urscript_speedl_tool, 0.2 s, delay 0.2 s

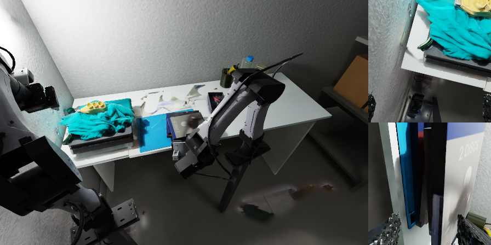R 34 593 473, -20 55 81, -12 -84 54, 50. L -434 355 392, -23 88 42, 88 1 48, 94. Camera 669, 0 72 70, 100 0 0

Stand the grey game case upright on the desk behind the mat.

speedl(in_tool([0.000, 0.000, 0.000, 0.00, 0.01, -0.01]), a=5) # right
rq_move(121) # right
speedl(in_tool([0.000, 0.000, 0.000, 0.00, 0.00, 0.00]), a=5) # left
rq_move(0) # left
